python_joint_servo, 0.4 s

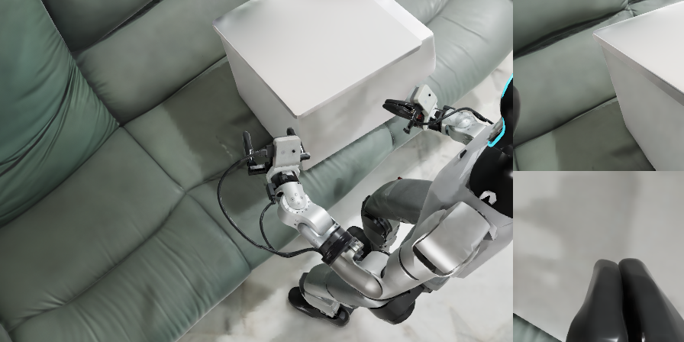R joints 13 -24 1 35 14 -31 18, 265 -213 692, 95 15 -26, 17 -98 5, 0. L joints -12 11 -3 6 -3 6 -32, 379 91 858, 81 -57 -17, -59 -78 -20, 77. Camera 47 502 1900, 26 -30 -92, -77 -64 -1
right.servo_j([0.223, -0.425, 0.009, 0.609, 0.250, -0.546, 0.322])
right.gripper.move(0.000)
left.servo_j([-0.214, 0.200, -0.047, 0.112, -0.051, 0.110, -0.562])
left.gripper.move(0.077)

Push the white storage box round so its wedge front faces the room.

right.servo_j([0.270, -0.513, -0.079, 0.635, 0.311, -0.564, 0.354])
left.gripper.move(0.078)
